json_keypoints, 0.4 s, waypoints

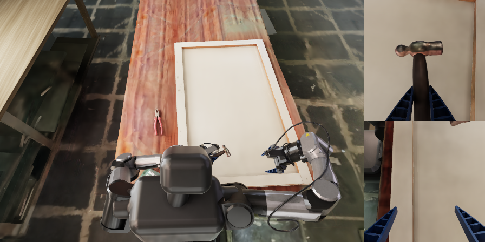R 228 -461 145, -1 48 -88, 100 3 0, 86. L 286 -204 105, 28 -77 -58, -94 -34 1, 20. Camera -110 -23 1200, 50 0 -87, -1 -100 -1
{"right": {"points": [230.1, -518.7, 249.9, 175.6, -462.5, 144.7, 281.1, -459.5, 144.6]}, "left": {"points": [252.6, -112.2, 174.7, 266.7, -211.0, 105.0, 304.8, -197.1, 104.8]}}

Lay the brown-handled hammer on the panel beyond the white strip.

{"right": {"points": [229.9, -518.8, 249.8, 175.4, -462.5, 144.7, 280.8, -459.6, 144.5]}, "left": {"points": [240.6, -157.1, 172.9, 253.3, -257.9, 108.3, 272.8, -253.4, 108.2]}}
